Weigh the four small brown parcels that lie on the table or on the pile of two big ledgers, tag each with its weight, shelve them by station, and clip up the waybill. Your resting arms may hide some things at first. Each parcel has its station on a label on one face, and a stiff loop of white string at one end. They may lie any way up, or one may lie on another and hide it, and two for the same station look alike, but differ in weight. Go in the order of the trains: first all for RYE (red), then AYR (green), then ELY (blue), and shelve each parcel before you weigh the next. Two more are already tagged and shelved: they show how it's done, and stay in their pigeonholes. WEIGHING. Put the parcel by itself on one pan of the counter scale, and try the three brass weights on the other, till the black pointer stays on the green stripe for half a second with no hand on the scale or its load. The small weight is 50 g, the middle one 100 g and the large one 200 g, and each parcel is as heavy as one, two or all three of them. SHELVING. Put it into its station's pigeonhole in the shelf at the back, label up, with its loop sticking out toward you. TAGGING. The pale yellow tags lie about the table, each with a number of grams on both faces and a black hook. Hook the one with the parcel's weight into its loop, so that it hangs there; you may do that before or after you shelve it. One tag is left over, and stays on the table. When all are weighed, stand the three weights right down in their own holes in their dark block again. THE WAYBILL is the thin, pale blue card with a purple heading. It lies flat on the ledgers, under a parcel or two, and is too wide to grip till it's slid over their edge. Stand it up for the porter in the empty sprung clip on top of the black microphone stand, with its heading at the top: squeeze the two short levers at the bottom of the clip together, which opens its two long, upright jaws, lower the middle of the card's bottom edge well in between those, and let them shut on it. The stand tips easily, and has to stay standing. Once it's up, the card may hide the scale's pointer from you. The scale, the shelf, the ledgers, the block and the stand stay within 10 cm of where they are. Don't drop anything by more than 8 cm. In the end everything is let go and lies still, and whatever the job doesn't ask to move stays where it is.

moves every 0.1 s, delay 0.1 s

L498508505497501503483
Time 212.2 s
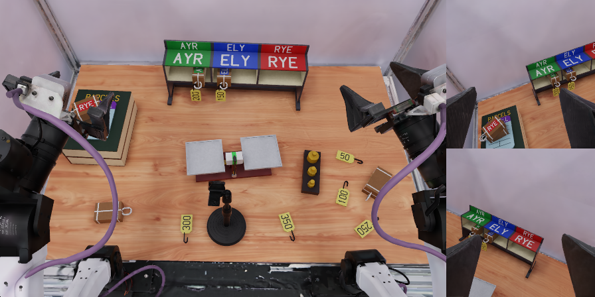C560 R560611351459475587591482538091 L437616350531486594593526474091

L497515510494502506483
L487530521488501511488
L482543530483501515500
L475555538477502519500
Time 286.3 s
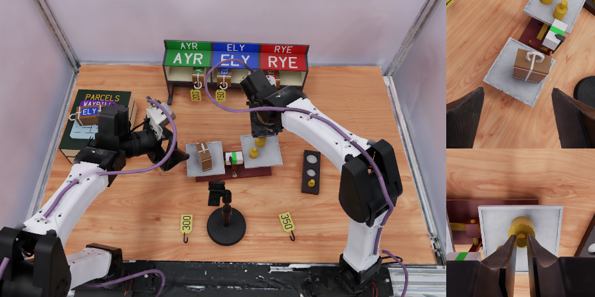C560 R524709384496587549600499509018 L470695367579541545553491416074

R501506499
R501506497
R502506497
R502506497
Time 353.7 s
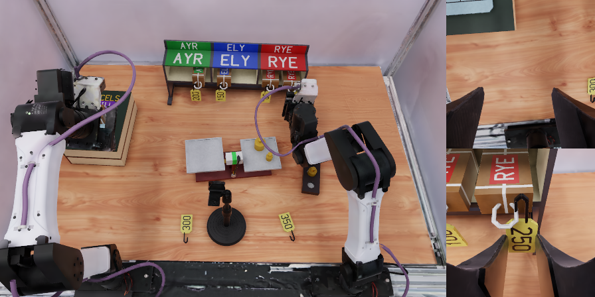C560 R555719425507511599600501493031 L422681359507586551599499487074

R498508496
R500507497
R502504499
R502501500
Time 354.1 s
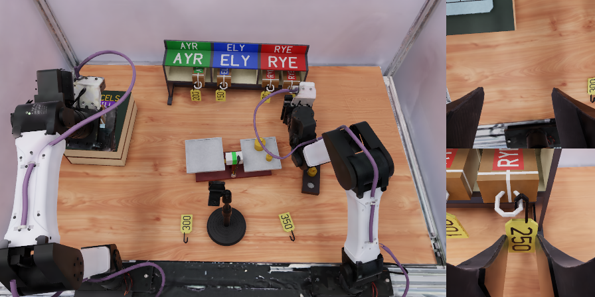C560 R554722423506512599600500494031 L422681359507586551599499487074

hold
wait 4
R501500500500501500515
R501500500500501500515
R501499501500501500513
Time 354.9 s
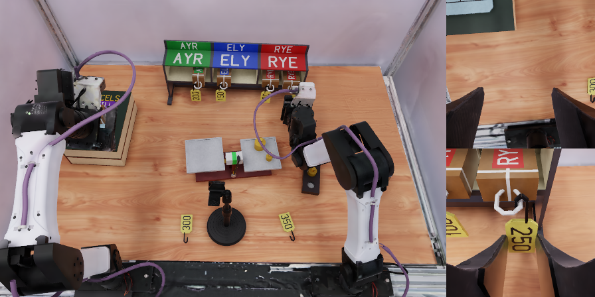C560 R554722423506513599600500494038 L422681359507586551599499487074

hold
hold
hold
R501498501
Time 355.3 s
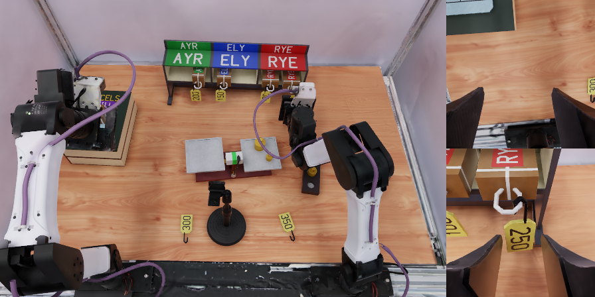C560 R554722423506513599600500494045 L422681359507586551599499487074

R501497490
R501495480501502501500
R507491463500504502500
R510477453501506503500
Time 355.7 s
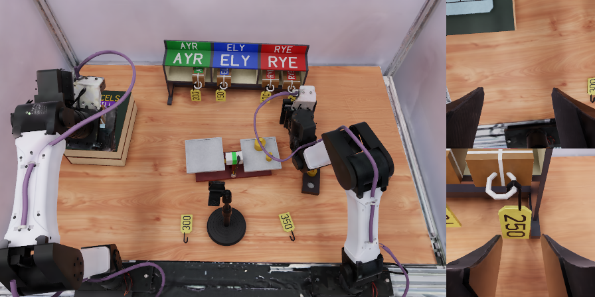C560 R556727419508517598600498492045 L422681359507586551599499487074

R522461446502510506500
R534457441501515508500
R547479431492518506522
R554504422483520504522
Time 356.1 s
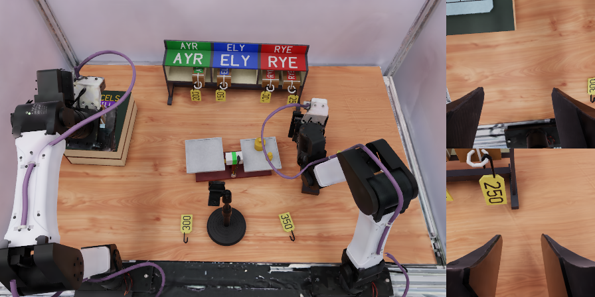C560 R562718402516519597599500483048 L422681359507586551599499487074

R558518420479520503516
R560523419478521503500
R562522421479521504500
R560521423481520505500
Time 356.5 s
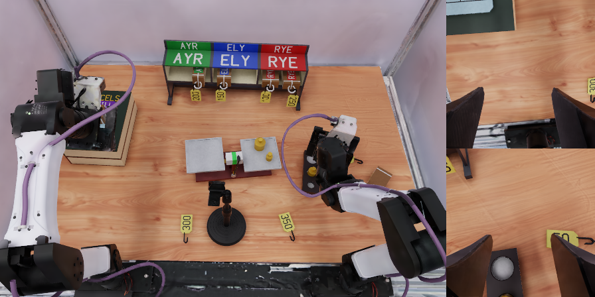C560 R578717380532533589594501466066 L422681359507586551599499487074

R559522429484519506500
R558523434485517506500
R552526451488515506500
R547527466491512505500
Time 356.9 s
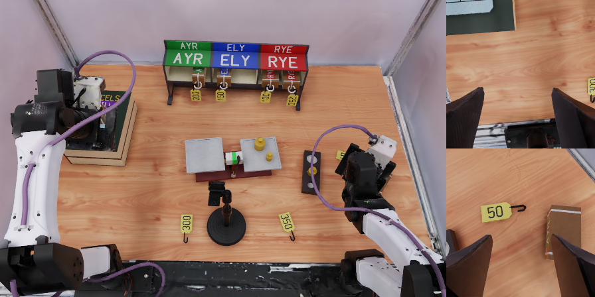C560 R598718361549542576583502445066 L422681359507586551599499487074

R529531481492506504500
R515531491492501503500
R502518501497497501500
R497505506501496500500
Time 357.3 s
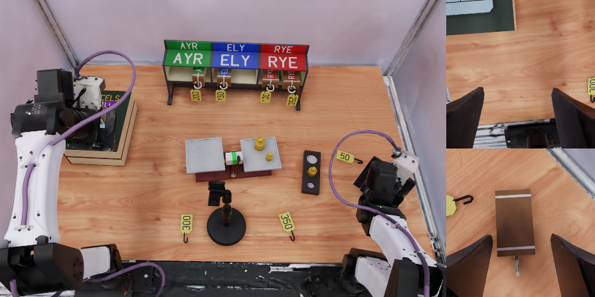C560 R610727352557552564575499434066 L422681359507586551599499487074

R498498505503497500500
R498497504503497500500
R499498503502498500500
R498498503502497500500
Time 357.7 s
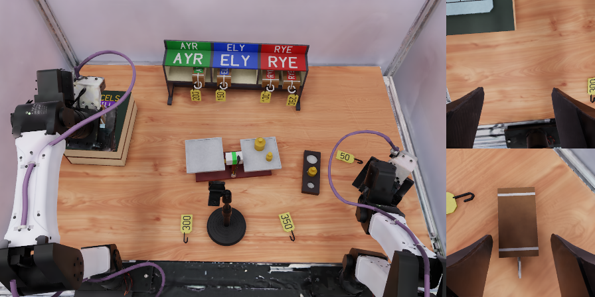C560 R609728353555552565576499435066 L422681359507586551599499487074

R498498502
hold
hold
hold
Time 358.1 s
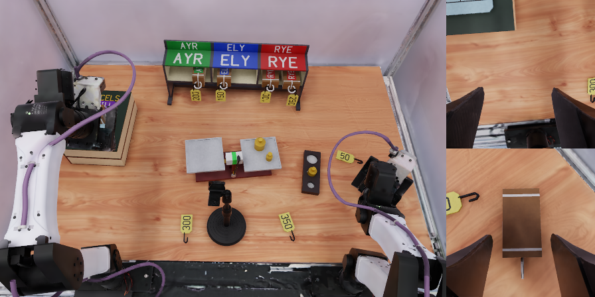C560 R609727354554551567578500437066 L422681359507586551599499487074

hold
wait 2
R504501508503499499500
R506501516506497498500
R509508518504497499500
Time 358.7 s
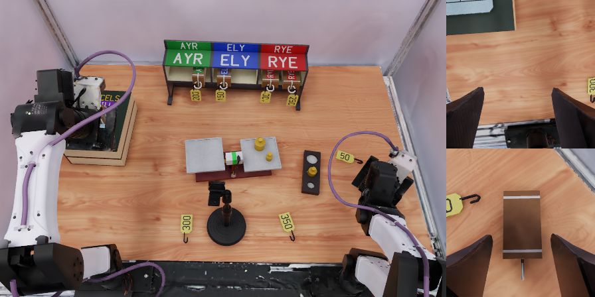C560 R609727355554550568578501438066 L422681359507586551599499487074

R509513518503497499500
R507513514501498500500
R505514509499499500500
R502507506
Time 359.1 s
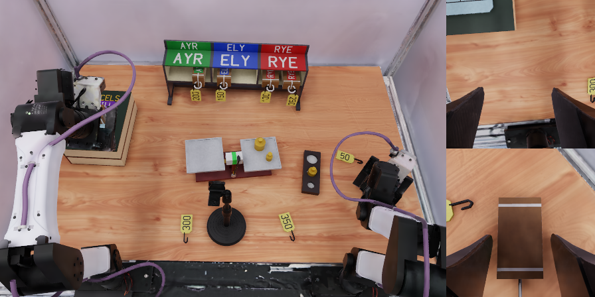C560 R612733357553551568579500438066 L422681359507586551599499487074

R501502505
R501499504
R500499504
R500500503
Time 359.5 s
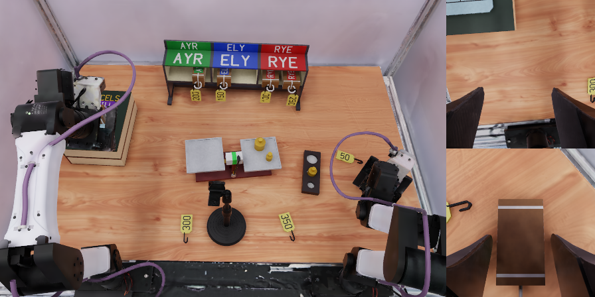C560 R612734358553551568579500439066 L422681359507586551599499487074

R500501502
R500501502500500500466
R500500502500500500466
R500499502500500500475
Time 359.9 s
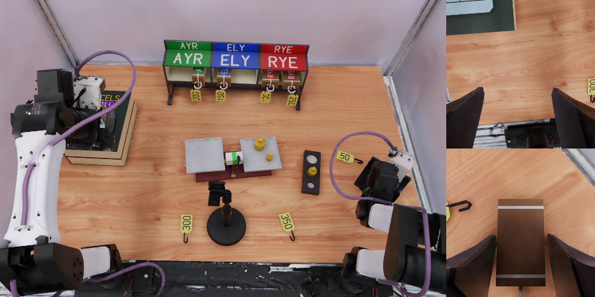C560 R612735358553551568579500439052 L422681359507586551599499487074

R500499502500500500487
R500499502500500500487
R501499501500500500487
R501499501
R501499501
R501490503501500500490
R501482504502500499490
R501477503
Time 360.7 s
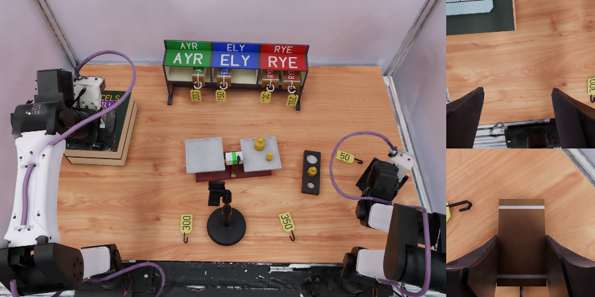C560 R612735358552552568579499439046 L422681359507586551599499487074

R500472501501500500490
R502473504503500499490
R502475508505500499490
R503481509506500498490
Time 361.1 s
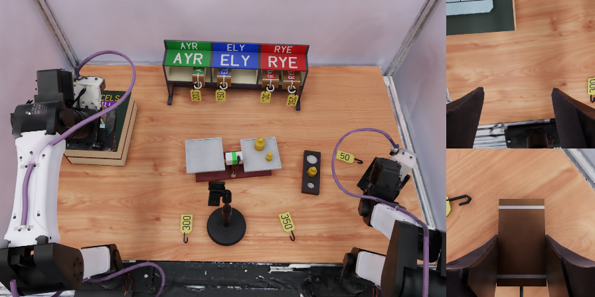C560 R612732356552555565579498439046 L422681359507586551599499487074

R503484509506500498490
R503482511507500498490
R503481512508500498490
R499486504502501502490
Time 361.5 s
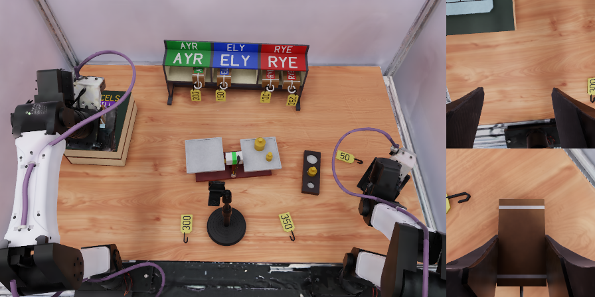C560 R612732356551557565579497439046 L422681359507586551599499487074

R495493496495502506490
R488496487488505513490
R483501479481507520490
R476499473476510528490
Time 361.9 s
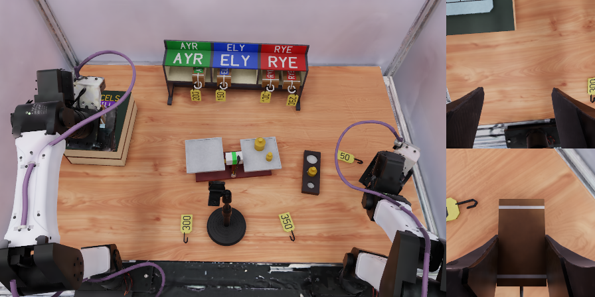C560 R611727357550560563579499438046 L422681359507586551599499487074

R472496470472512534490
R468494470468514539490
R466497467465515542490
R463501465462516545490
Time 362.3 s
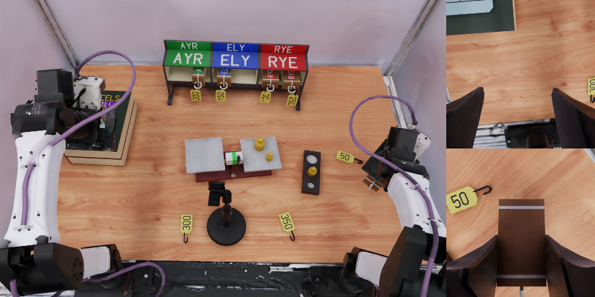C560 R607719357536581547573508432046 L422681359507586551599499487074

R460501463461516546490
R460500464461516546490
R458499465462516546490
R459502466462515546490
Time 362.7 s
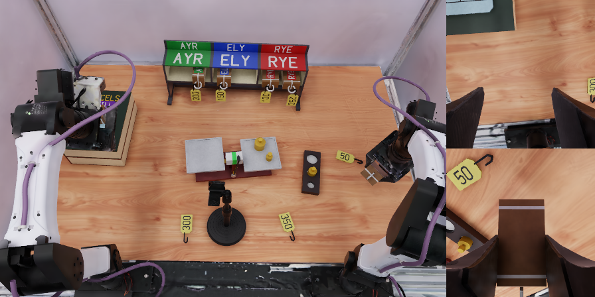C560 R602717357507598520559512420046 L422681359507586551599499487074

R459504467462515546490
R464511470465514543490
R468514473468513539490
R472514472473510530490
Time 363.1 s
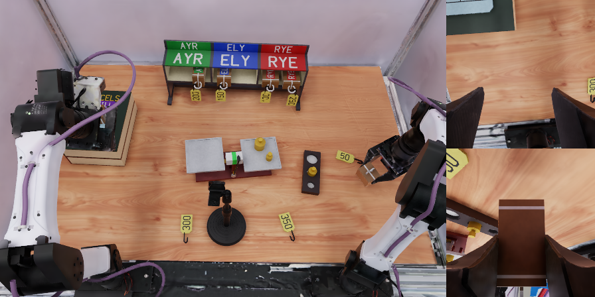C560 R599722356476597498547509412046 L422681359507586551599499487074

R474512474478508523490
R475501475483505517490
R476493476485505515490
R476491476486504514490
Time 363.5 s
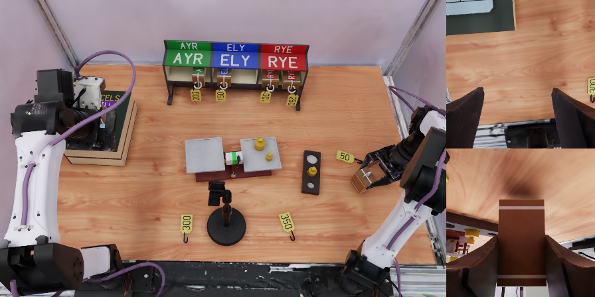C560 R599728355466593490542506409046 L422681359507586551599499487074

R477491476486504513490
R477491476486504513490
R477491476486504513490
R478491476486504513490
